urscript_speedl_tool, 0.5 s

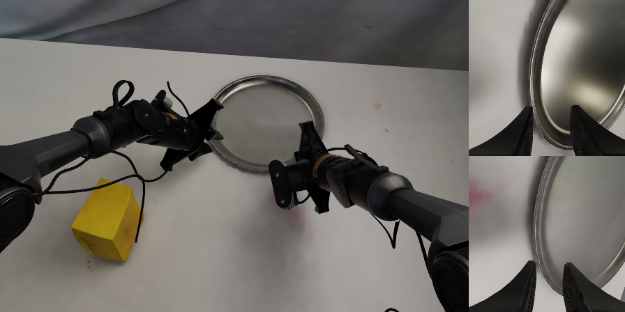R 127 671 394, -18 78 60, -21 -62 76, 20. L -46 671 447, 51 78 37, 63 -63 46, 26. Camera 734, 0 85 52, 100 0 0

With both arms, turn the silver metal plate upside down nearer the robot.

speedl(in_tool([0.002, -0.001, 0.003, 0.00, 0.01, -0.01]), a=5) # right
rq_move(203) # right
speedl(in_tool([-0.001, -0.004, 0.004, 0.02, 0.00, -0.02]), a=5) # left
rq_move(189) # left
